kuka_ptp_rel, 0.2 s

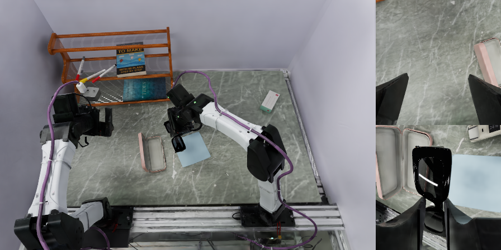R joints 45 114 99 -48 -7 27, 304 42 137, 24 39 -89, 35 -89 -29, 24. L joints 9 65 62 -44 12 13, 297 319 216, 69 -12 -71, -17 -99 0, 91. Camera -135 4 952, 50 -1 -86, -1 -100 1

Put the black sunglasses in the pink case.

R: PTP_REL {A1 2.52, A2 1.32, A3 -0.98, A4 3.43, A5 1.36, A6 5.31}
R: GRIP(17.4)
L: GRIP(91.4)
